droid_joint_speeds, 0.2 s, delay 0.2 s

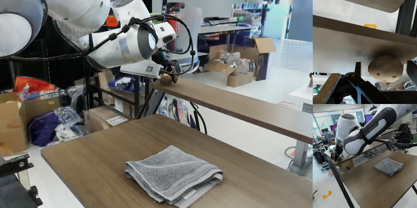R joints 6 86 34 -39 -56 157 22, 875 326 145, 61 22 -76, -34 94 0, 73. Camera 252 -398 395, 59 73 -34, 78 -62 0

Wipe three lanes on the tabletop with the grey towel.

[0.00, 0.01, 0.02, 0.01, 0.02, -0.02, -0.04, 0.19]
